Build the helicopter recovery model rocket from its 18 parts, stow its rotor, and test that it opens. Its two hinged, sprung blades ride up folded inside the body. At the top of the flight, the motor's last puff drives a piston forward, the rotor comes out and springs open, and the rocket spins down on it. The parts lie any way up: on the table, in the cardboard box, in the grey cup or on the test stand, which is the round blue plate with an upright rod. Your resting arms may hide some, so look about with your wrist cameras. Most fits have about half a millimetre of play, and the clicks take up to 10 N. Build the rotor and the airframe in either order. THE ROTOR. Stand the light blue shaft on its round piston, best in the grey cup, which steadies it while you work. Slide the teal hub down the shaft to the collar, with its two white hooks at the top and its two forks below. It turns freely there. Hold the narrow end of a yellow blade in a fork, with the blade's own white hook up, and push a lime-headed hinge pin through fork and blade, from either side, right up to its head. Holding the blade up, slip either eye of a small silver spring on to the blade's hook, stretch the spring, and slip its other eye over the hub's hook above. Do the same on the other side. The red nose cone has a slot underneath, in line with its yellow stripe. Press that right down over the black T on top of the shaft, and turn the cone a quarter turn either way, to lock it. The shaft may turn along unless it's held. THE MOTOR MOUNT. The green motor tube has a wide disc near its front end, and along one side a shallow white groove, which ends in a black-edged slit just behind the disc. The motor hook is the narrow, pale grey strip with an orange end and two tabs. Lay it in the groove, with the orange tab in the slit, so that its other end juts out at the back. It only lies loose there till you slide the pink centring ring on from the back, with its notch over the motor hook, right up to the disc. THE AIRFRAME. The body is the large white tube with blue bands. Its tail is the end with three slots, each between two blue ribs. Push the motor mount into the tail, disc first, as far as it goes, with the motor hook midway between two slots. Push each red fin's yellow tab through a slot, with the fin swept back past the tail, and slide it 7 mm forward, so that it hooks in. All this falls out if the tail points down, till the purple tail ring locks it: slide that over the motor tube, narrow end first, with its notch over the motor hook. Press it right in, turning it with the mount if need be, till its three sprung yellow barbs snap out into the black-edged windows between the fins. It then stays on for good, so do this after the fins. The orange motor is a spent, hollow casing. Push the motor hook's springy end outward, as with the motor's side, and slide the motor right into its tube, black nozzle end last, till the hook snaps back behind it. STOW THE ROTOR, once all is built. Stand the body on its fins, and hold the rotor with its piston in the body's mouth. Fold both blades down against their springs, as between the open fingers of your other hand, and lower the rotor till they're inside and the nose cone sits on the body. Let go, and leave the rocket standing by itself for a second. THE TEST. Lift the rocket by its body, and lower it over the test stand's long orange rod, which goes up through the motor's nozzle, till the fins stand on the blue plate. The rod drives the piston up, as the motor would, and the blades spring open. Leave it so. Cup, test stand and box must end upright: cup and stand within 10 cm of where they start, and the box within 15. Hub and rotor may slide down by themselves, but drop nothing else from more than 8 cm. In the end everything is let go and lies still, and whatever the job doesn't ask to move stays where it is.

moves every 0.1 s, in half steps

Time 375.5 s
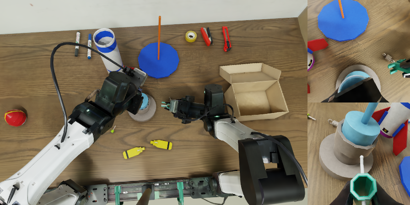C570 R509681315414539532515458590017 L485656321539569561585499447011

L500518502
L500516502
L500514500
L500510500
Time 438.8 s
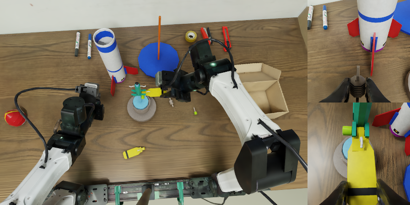C570 R503661320428569506495487599029 L444669322510551586599507484014

L461434474547484490490
L462436470547482490490
L464438464547482490490
L462440460547482488490
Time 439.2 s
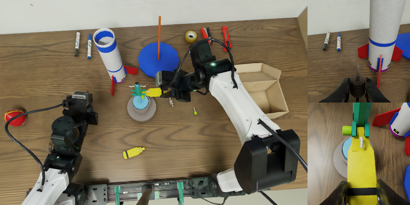C570 R503661320428569506495487599029 L440660317507524597600505492014

L476444457545486488490
L492446456545490488490
L526460467534492492490
L553476477524492495490
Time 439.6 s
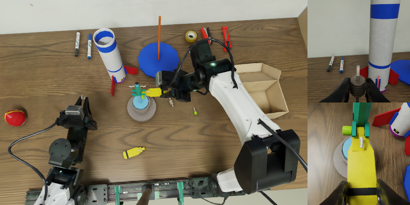C570 R503661320428569506495487599029 L442650311507498600600502493014

L563478489512488493490
L554486499504482494490
L548470502506480492490
L526456507509480490490
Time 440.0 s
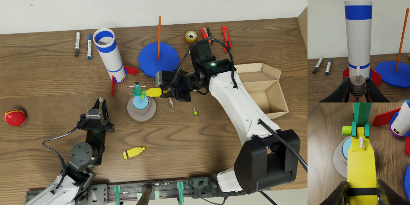C570 R503661320428569506495487599029 L456652310507498600600502493014

L534458506508482492490
L550458503509484490490
L572466504504488492490
L546470504504488492490
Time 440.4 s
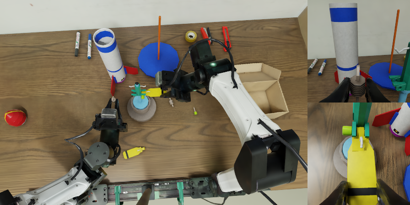C570 R503661320428569506495487599029 L466651310506497600600502494014

L546468502507486490490
L558472499507488490490
L572476500504492492490
L574476500502490492490
